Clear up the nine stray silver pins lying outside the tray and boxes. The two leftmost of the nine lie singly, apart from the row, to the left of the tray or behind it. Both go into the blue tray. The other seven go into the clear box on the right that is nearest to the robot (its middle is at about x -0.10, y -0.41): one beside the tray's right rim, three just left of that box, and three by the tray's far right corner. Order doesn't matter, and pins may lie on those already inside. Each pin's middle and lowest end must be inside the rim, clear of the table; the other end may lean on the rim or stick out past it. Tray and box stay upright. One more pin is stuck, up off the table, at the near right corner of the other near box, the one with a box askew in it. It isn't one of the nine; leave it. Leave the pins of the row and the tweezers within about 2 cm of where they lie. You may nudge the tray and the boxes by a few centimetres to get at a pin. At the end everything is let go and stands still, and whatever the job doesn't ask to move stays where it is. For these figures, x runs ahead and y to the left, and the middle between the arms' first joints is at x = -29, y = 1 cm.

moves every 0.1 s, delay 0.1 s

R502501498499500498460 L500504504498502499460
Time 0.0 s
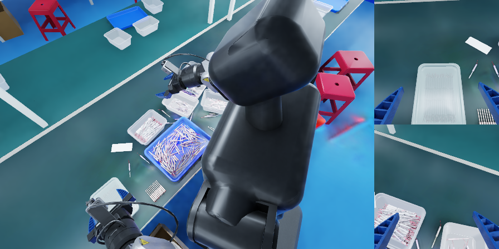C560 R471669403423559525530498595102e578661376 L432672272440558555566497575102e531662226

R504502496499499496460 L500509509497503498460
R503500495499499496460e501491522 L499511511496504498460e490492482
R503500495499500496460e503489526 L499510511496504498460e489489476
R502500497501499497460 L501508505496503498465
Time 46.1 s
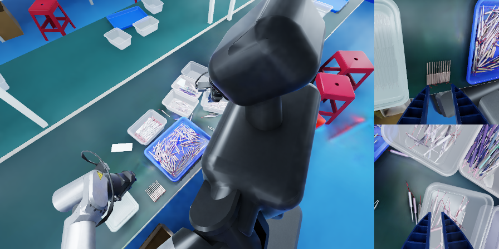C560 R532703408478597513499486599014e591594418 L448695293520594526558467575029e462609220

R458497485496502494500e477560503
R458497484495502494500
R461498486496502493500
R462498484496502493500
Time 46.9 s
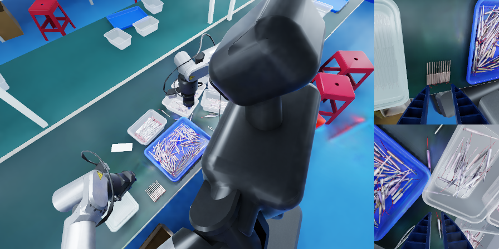C560 R504702395504600501503498600014e559620417 L448695293520594526558467575029e462609220

R467513491498501495500e455503486
R474514492498500495500
R478518497
R483521498
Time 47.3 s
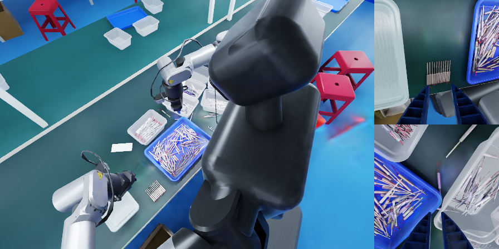C560 R492709392510599499503500600014e543621412 L448695293520594526558467575029e462609220

R487520499e483497493
R493511499e488489498
R494508503
R493510502
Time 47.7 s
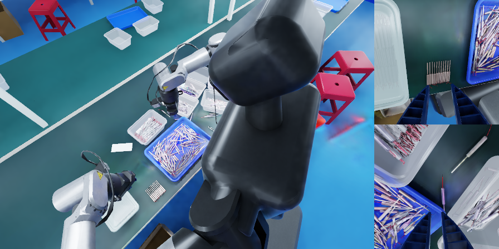C560 R489715392511599499503500600014e537622408 L448695293520594526558467575029e462609220

R493510500
R494508499e490494497
R495506500e490491498
R496505503
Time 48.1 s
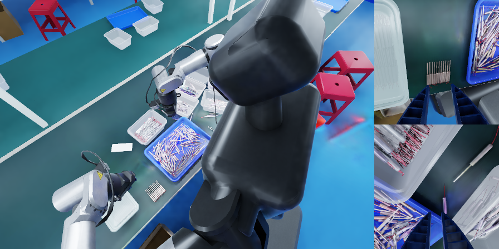C560 R486718391511599499503501600014e534622407 L448695293520594526558467575029e462609220

R496505501
R496505499
R495505500
R496504500e494493498
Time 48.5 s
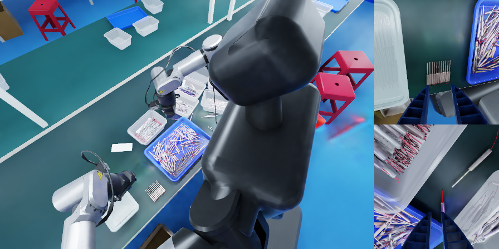C560 R485720392511599499503500600014e532621406 L448695293520594526558467575029e462609220

R498501500e495492500
R499499503
R500499502
hold
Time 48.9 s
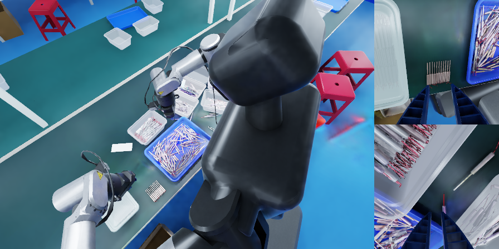C560 R485721391511599499503501600014e531620405 L448695293520594526558467575029e462609220

hold
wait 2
R499504503505499504500
R498508505509497506500
R502510503510495506500
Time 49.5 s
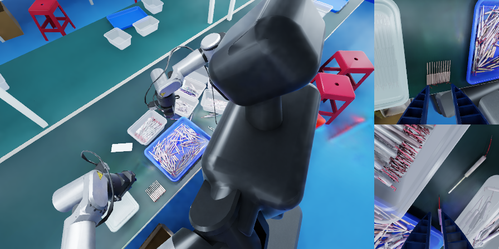C560 R484722393505600507502493600014e532620406 L448695293520594526558467575029e462609220

R501509504510495506500
R503510501505497503500
R502509499
R501508499
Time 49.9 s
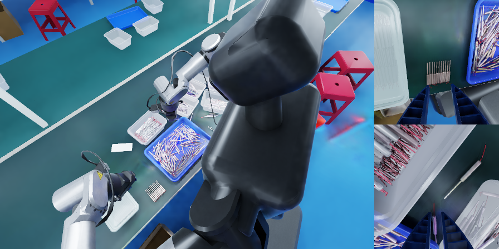C560 R484726394499599516499484599014e533621406 L448695293520594526558467575029e462609220

R501506500
R501507500
R501507500
R501508501
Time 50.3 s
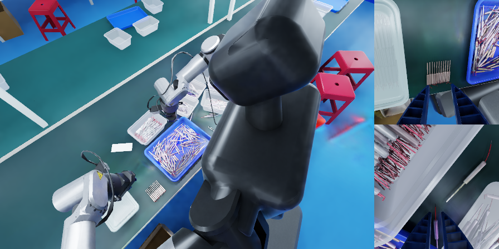C560 R484728394499599516499484599014e533622405 L448695293520594526558467575029e462609220

R501506501
R502503501
R502502501
R502502501
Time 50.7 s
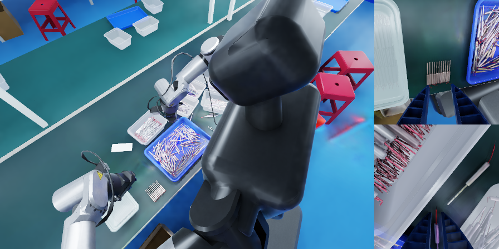C560 R483729394499599515499485599014e532623404 L448695293520594526558467575029e462609220

R502502501
R502502501
R502502501
R502502501
R502502501
R505499500500501496500
R508497500500503493500
R508498501500503494500
R506499502501502496500
R507500502501502496500
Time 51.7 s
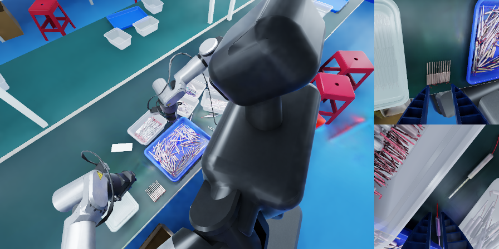C560 R486728394507599515500485599013e531623403 L448695293520594526558467575029e462609220

R508501501500502496500
R506501501
R505503501
R505504501e496496499
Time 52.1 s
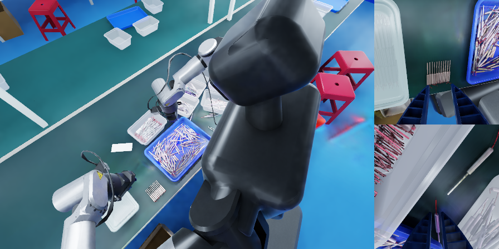C560 R487728394509598515501485599013e530623403 L448695293520594526558467575029e462609220

R505504501e496496499
R505503501
R505502500
R505502500
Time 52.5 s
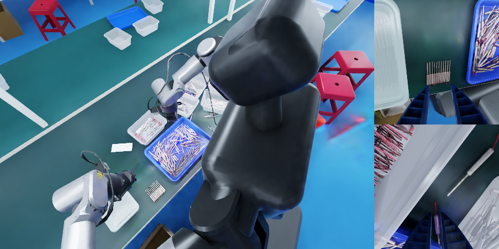C560 R487729394509598515502485599012e529622402 L448695293520594526558467575029e462609220

R505502500
R505502500
R505502500
R505502500
R505502500500500499487
R505502500500500499487
R503501500
R503501500
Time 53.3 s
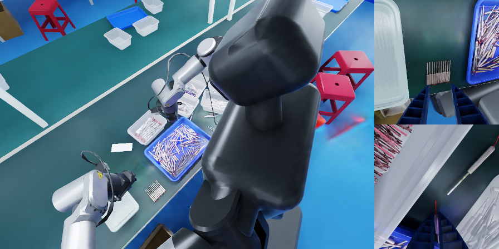C560 R488729395510598515501485599005e528622402 L448695293520594526558467575029e462609220

R503501500
R502501500
R502501500
R502501500
R502501500
R502501500
R502501500
R502501500
R502501500
R494499501
R487497501
R476494510501506500496
R468492517500511501496
R477494514501507502496
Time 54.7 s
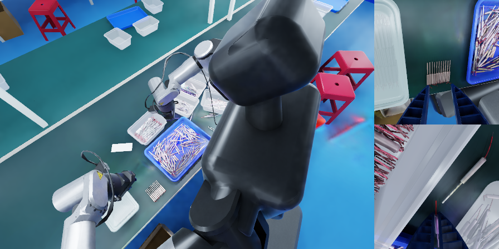C560 R481728398512598514508485599005e525622398 L448695293520594526558467575029e462609220

R486492508501507501496
R487490504500510500496
R482481506500514501496
R482474505500516501496
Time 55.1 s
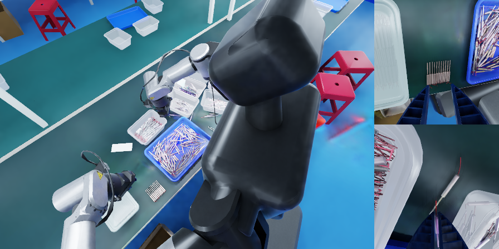C560 R476724401515598513523484596005e521620395 L448695293520594526558467575029e462609220

R489459498500509502496
R497448489
R511460495499497501496e514465529
R522477504499495501496e520470529
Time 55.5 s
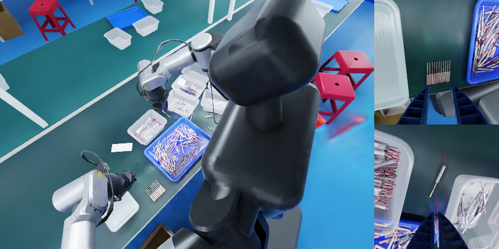C560 R476707398515598510530486594005e523612401 L448695293520594526558467575029e462609220

R531485513501495501496
R530490511499495501496
R531496511499495501496
R533500513499496501496
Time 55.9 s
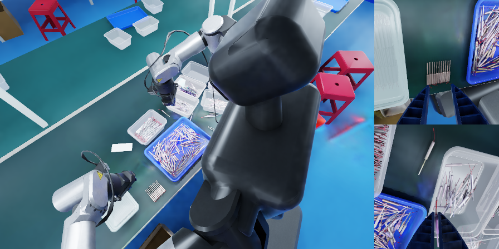C560 R490703403514598511524486596005e533604411 L448695293520594526558467575029e462609220

R522500508e516486511
R521499509499497500496e515486509
R526497512500496501496
R532499514500496501496
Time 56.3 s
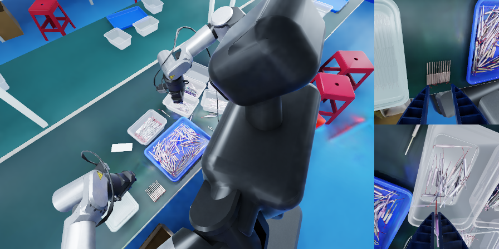C560 R501703408513599510519487597005e542599416 L448695293520594526558467575029e462609220

R522500508499497500496
R521500508499497500496
R526499510499496501496
R534499513499496501496
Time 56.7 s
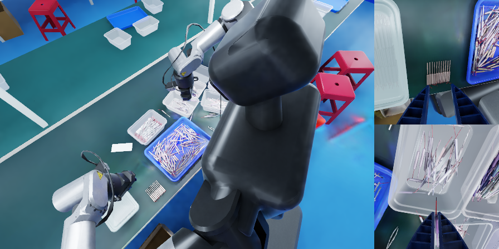C560 R512703412512599510514489598005e552596420 L448695293520594526558467575029e462609220

R522499508
R522500508499498500496
R526500510499496501496
R533500514500496500496
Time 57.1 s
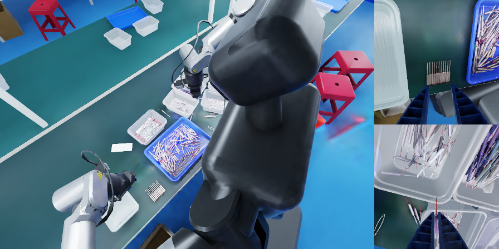C560 R523703416511599509510490599005e562593422 L448695293520594526558467575029e462609220

R521499508
R521502508499497501496
R526505510498495502496
R535506513499496500496
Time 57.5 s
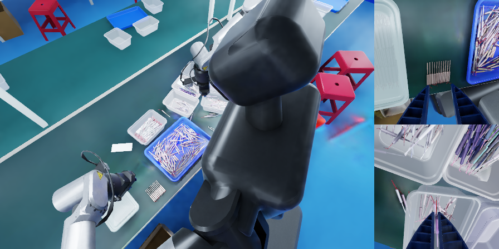C560 R534705420510599508504492600005e570590422 L448695293520594526558467575029e462609220

R521504508
R512514505
R507523504
R510524503
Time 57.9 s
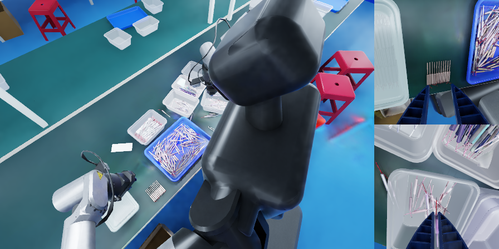C560 R541710423510599508502492600005e575590422 L448695293520594526558467575029e462609220

R504512502
R500510501
R497513501
R498514500
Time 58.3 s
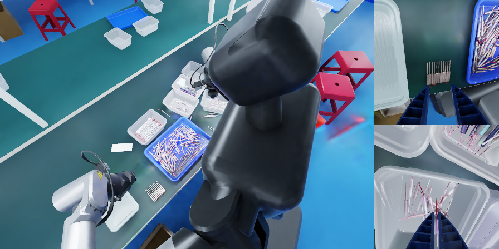C560 R543716423511599508502492600005e573593422 L448695293520594526558467575029e462609220

R498511501
R498508501
R497507501
R497506500
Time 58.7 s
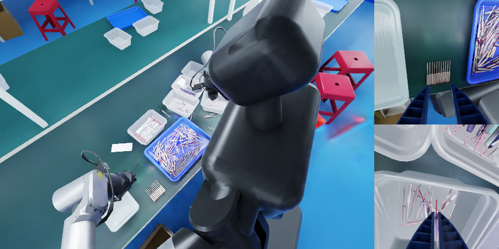C560 R543720423511599507502492600005e572596423 L448695293520594526558467575029e462609220

R497506500
R498506501
R497505501e502507500
R497503501e503505500
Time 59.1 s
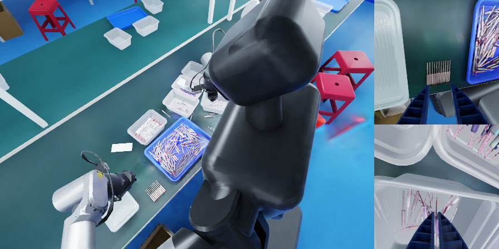C560 R543722423511599508502492600005e571597422 L448695293520594526558467575029e462609220

R497501500
R497500501
R496499501
R496499501
R496499501
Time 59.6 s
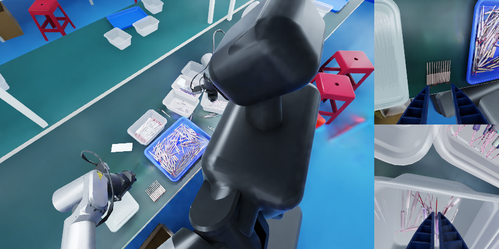C560 R543722423511599507502492600005e572598422 L448695293520594526558467575029e462609220

R497500501
R498500501
hold
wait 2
R499500500500500500514
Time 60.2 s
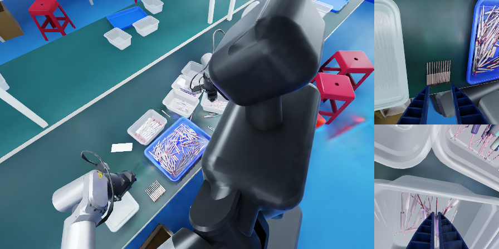C560 R543722423511599508502492600005e571598422 L448695293520594526558467575029e462609220

R500500500500500500509
R500500500500500500505
hold
hold
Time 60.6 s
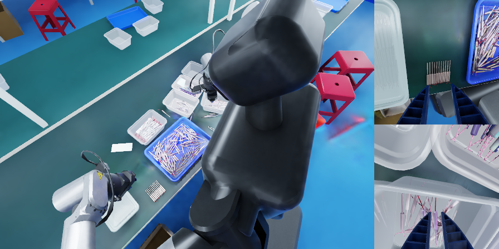C560 R542722423510599508502492600014e571598422 L448695293520594526558467575029e462609220

hold
R492486499
R483472498500501500500
R469463497500502501500
R463460496501502501500
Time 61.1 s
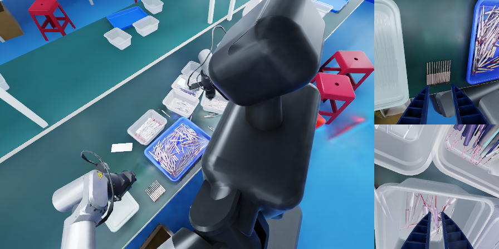C560 R537713422512599507504492600014e570595422 L448695293520594526558467575029e462609220

R461474494502506502500
R463489490502511502500
R469497489501510501500
R467498490501509502500
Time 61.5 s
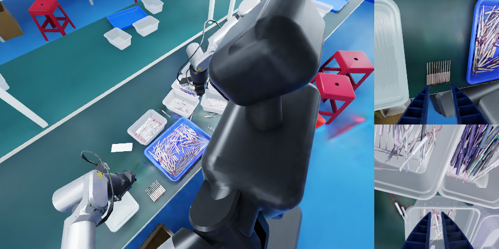C560 R522706419510599508517490598014e563595422 L448695293520594526558467575029e462609220

R466499490502510501500
R465500488502510501500
R477500492501506501500e485511496
R478500493501506501500e485511495
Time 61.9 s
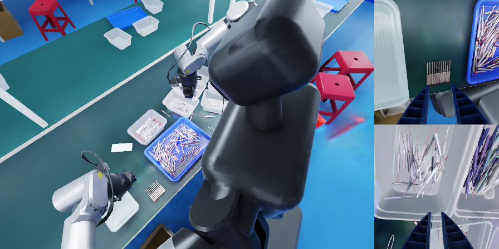C560 R509706415510599509529488595014e553599420 L448695293520594526558467575029e462609220

R472501491501510501500
R465500487501510501500
R477499492501506500500
R477499492501507501500
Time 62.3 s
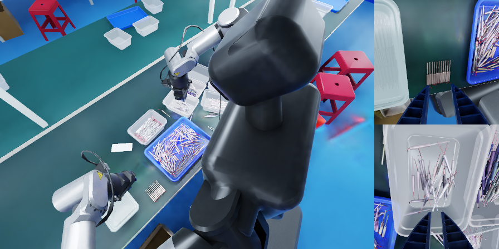C560 R498706411510599510541487590014e544603417 L448695293520594526558467575029e462609220

R472500491502510501500
R465499488501510501500
R477499492500506500500
R477500493501508501500
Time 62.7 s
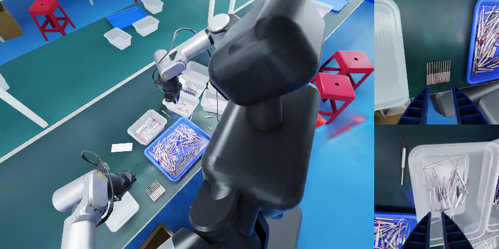C560 R487706408510599510552486584014e535606412 L448695293520594526558467575029e462609220

R472502491502512501500
R469501488502511501500e471502478
R474510492501507501500e473505477
R479517498502504500500
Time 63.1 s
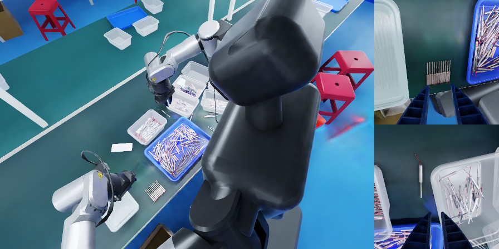C560 R476708404510599510564486576014e526609404 L448695293520594526558467575029e462609220

R486518498501504499500
R490516497
R494515499500502500500
R496513499
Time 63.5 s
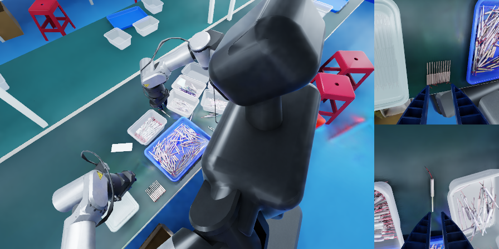C560 R471715404511599511567485573014e520614397 L448695293520594526558467575029e462609220

R498510499500502500500
R498508499
R498507499
R498507499
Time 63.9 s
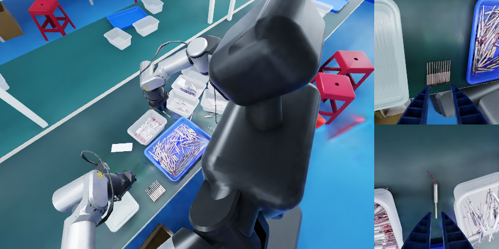C560 R470718404511599511568484572014e518617394 L448695293520594526558467575029e462609220

R498507499500501500500
R498507499
R499505499
R500503499
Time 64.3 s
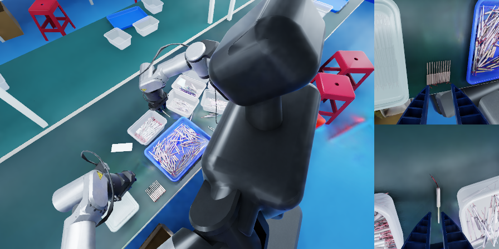C560 R469720404511599511568484572014e517618391 L448695293520594526558467575029e462609220

hold
hold
hold
R499507500
R498512501
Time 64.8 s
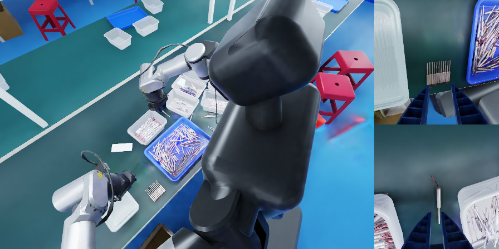C560 R468721404511599511568485572014e516620389 L448695293520594526558467575029e462609220

R499513501
R499507500
R502504502
R503503505
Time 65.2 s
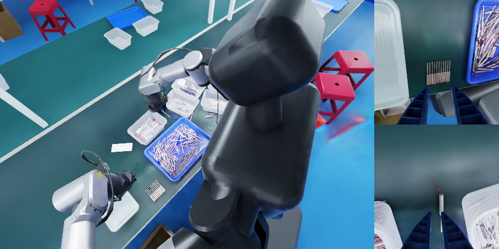C560 R468725404511599511568484572014e515623385 L448695293520594526558467575029e462609220

R504503506
R504503508
R505504509
R505504508
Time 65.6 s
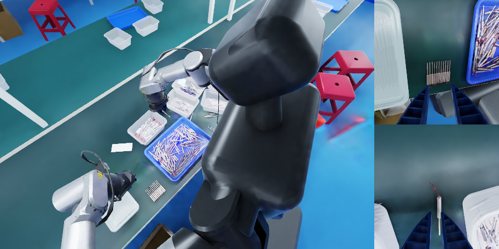C560 R469726406510599511568485572013e515623385 L448695293520594526558467575029e462609220

R504502505
R503501504
R503500503
R503500503
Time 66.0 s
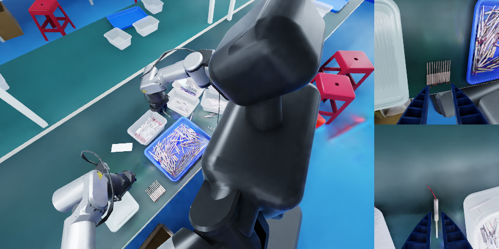C560 R469727406510599511568485572013e515624385 L448695293520594526558467575029e462609220

R502500503
R502500503
R502500503
R502500502
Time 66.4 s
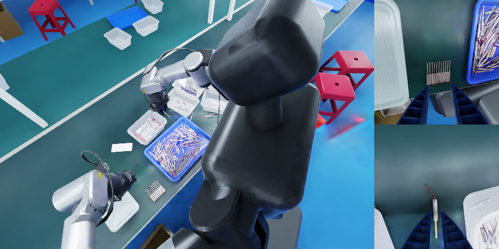C560 R470727406510599511568485572013e515624385 L448695293520594526558467575029e462609220

R501500502
hold
hold
hold
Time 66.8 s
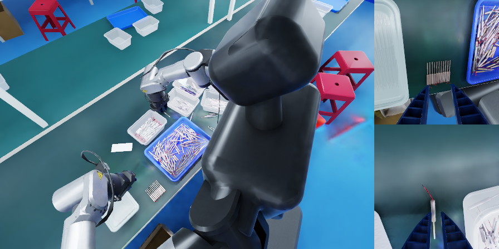C560 R470727407511599511568485571013e515624385 L448695293520594526558467575029e462609220

hold
R499500498
R498500497
R498503498
R498505498
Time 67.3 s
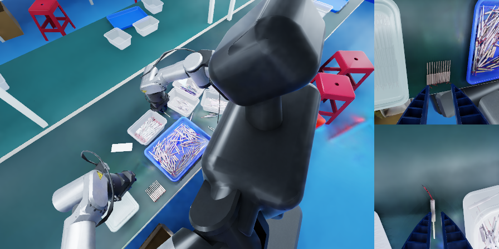C560 R470727407511599512568484572013e515625383 L448695293520594526558467575029e462609220

R498506498
R498506499
R498504498
R498502498
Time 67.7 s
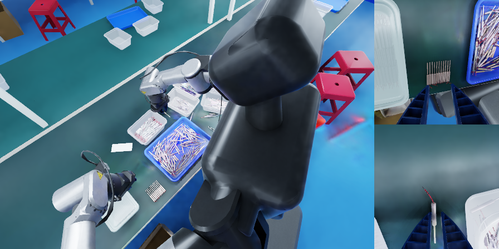C560 R470729407511599512568484572013e513627379 L448695293520594526558467575029e462609220

R498501499
R498501499
R498501498
R498501498
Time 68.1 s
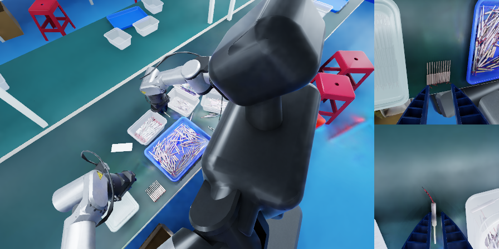C560 R470729407511599512568484571013e513627378 L448695293520594526558467575029e462609220

R498501499
R498501499
R498501498
R498501499500500501487
R498501499500500501487
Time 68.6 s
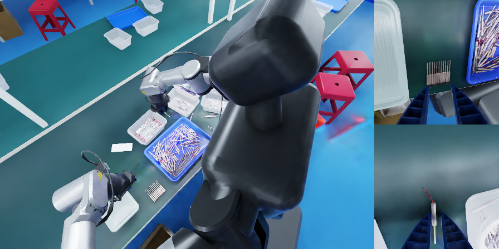C560 R470729407511599512568484571005e513627378 L448695293520594526558467575029e462609220

R498500499
R498500499
R498500498
R504485496
R509470493
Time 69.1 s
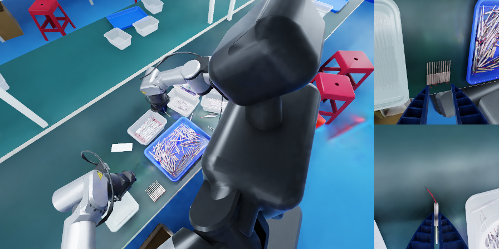C560 R470729406510599511570485570005e516623384 L448695293520594526558467575029e462609220

R520451493499497500496e533452574
R526439489499496499496e533449562
R534443493500495500496e537452551
R537455497499494501496
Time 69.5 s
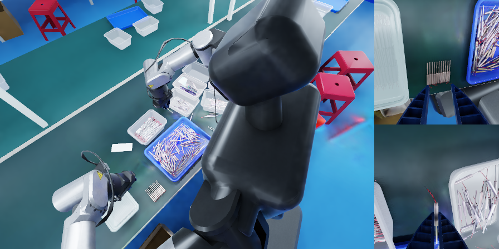C560 R478709403510599511568485572005e527610404 L448695293520594526558467575029e462609220

R540478503499494500496
R537493507499495501496
R537500507499496500496
R525500505
